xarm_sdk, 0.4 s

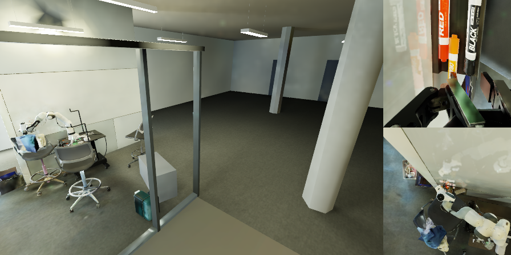R 671 -273 179, 5 -30 -95, -8 95 -31, 32. Camera 822 4220 1611, -68 -65 -35, -69 72 0
arm.set_servo_cartesian([671.2, -272.8, 179.0, -162.1, 1.1, -174.9])
arm.set_gripper_position(323)

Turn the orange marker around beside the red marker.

arm.set_servo_cartesian([709.6, -280.3, 170.9, -156.5, -0.2, -178.1])
arm.set_gripper_position(369)
